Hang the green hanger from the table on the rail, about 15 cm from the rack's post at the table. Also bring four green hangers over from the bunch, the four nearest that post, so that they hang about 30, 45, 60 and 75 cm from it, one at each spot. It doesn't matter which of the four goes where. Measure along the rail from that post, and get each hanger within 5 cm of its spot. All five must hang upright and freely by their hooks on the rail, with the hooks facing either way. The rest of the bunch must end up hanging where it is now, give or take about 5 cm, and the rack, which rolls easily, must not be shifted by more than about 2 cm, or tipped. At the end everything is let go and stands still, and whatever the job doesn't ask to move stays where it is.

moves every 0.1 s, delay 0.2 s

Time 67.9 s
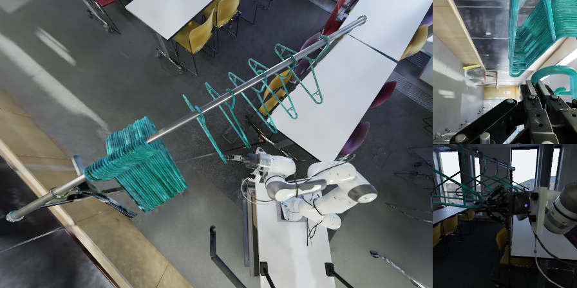C580 R507670267401499513501400501007e672680238

R509500499500500499511
R518500499
R533501494
R544505489
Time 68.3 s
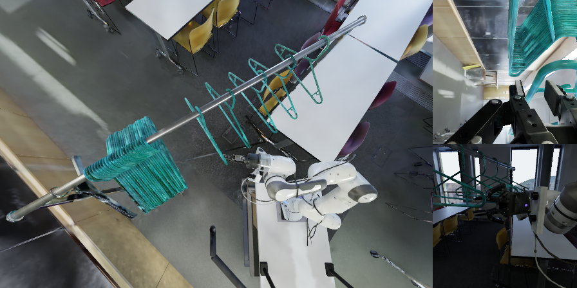C580 R507669268401499513501400500029e673680237

R552508475
R556510462
R555511453
R552512450
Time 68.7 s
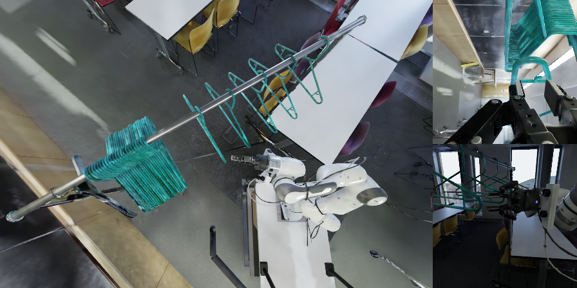C580 R517667266401498514502400500030e682679235

R541513459
R532513469
R520512483
R511510492
